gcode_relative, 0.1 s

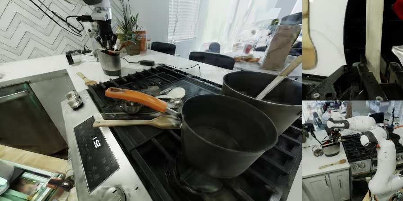R 663 -177 158, 10 14 -99, 86 -50 2, 27. Camera -50 -633 311, 80 22 -55, 24 -97 -3

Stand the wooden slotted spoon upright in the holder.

G91 G1 X3.1 Y2.0 Z5.6 A-2.3 B-1.0 C2.7 S0.0
